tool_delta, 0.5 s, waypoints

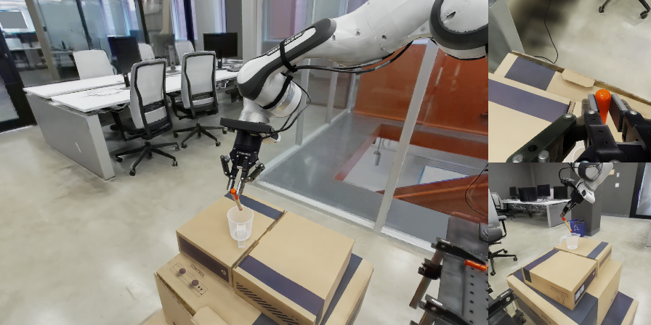R -32 393 588, -27 73 -63, -94 -5 34, 16. Camera 613, -1 47 88, 100 2 0

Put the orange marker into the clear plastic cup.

R442505535501504509485
